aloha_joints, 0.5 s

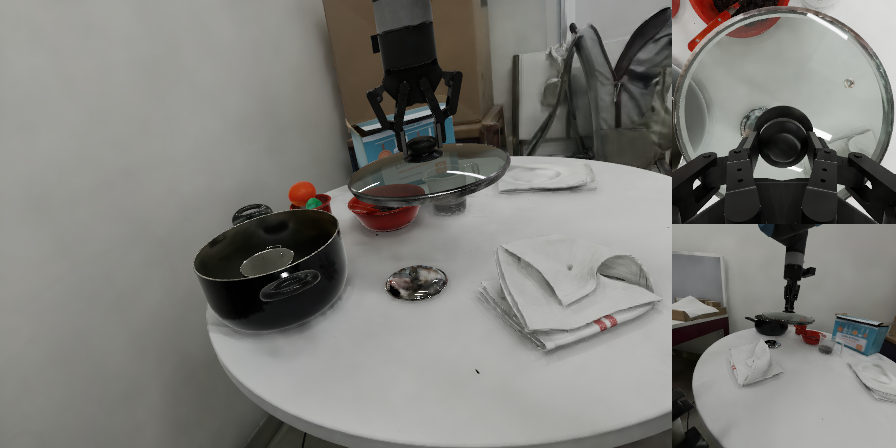R joints -193 -62 95 -123 -90 29, 643 -13 212, 0 0 -100, -67 -74 0, 42. Camera 225 455 365, 76 -52 -38, -62 -75 -22
[-3.371, -1.074, 1.654, -2.147, -1.573, 0.504, 0.49]

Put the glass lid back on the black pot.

[-3.153, -0.830, 1.225, -1.963, -1.571, 0.719, 0.02]
